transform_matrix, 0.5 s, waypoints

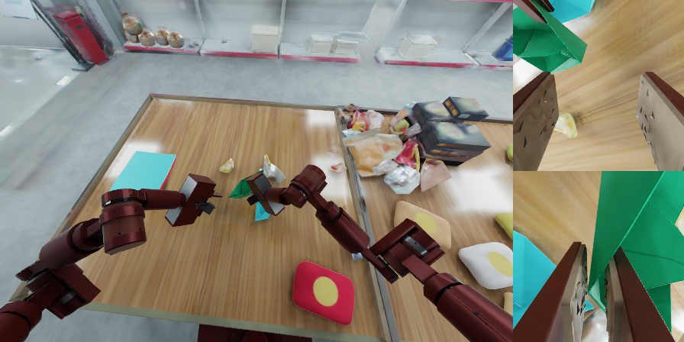R 563 -2 115, 43 35 -83, 64 53 55, 7. L 500 131 193, 33 -43 -84, -66 53 -53, 36. Base. Head 0 58. Camera 272 1 744, 53 -2 -85, -2 -100 1
right matrix: -0.631 0.643 0.433 0.563 0.775 0.529 0.345 -0.002 -0.007 0.554 -0.833 0.115; gripper: 0.007
left matrix: -0.672 -0.664 0.328 0.500 -0.732 0.526 -0.434 0.131 0.116 -0.531 -0.839 0.193; gripper: 0.036
base: 0.000 0.000 0.000
head: -0.001 1.014

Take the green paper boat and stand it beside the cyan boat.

right matrix: -0.631 0.643 0.433 0.548 0.775 0.529 0.345 0.018 -0.007 0.554 -0.833 0.110; gripper: 0.005
left matrix: -0.671 -0.665 0.328 0.500 -0.732 0.525 -0.433 0.131 0.115 -0.531 -0.839 0.194
head: 0.000 1.009
